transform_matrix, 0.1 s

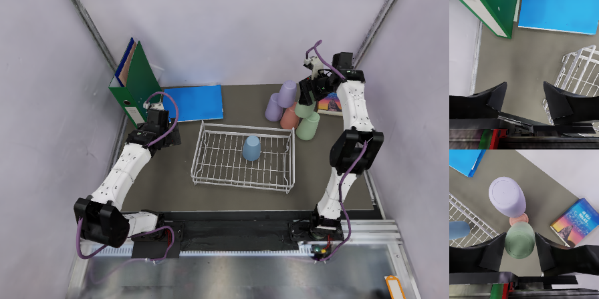R 498 -302 211, 56 41 -72, 57 -82 -2, 67. L 315 282 182, 65 21 -73, 25 -97 -6, 86. Camera -163 8 944, 49 4 -87, 0 -100 -4
right matrix: 0.599 0.574 0.558 0.498 0.405 -0.819 0.407 -0.302 0.691 -0.018 -0.723 0.211; gripper: 0.067
left matrix: 0.722 0.246 0.647 0.315 0.138 -0.967 0.214 0.282 0.678 -0.065 -0.732 0.182; gripper: 0.086

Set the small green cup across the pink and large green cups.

right matrix: 0.591 0.576 0.565 0.496 0.406 -0.818 0.408 -0.301 0.697 -0.012 -0.717 0.214; gripper: 0.086
left matrix: 0.722 0.246 0.647 0.315 0.138 -0.967 0.213 0.282 0.678 -0.064 -0.732 0.181
